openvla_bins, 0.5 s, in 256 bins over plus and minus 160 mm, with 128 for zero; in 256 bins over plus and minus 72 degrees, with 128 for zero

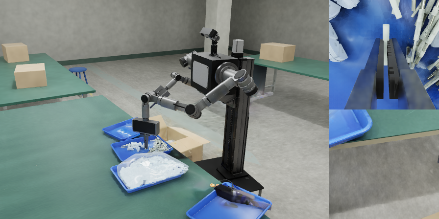R -119 -38 2302, -73 69 -1, -34 -34 88, 92. L -112 227 1793, -1 94 34, 91 15 -39, 3. Camera 864, 0 -94 -34

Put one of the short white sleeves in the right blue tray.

128 128 128 128 128 128 255 128 115 125 128 128 128 0
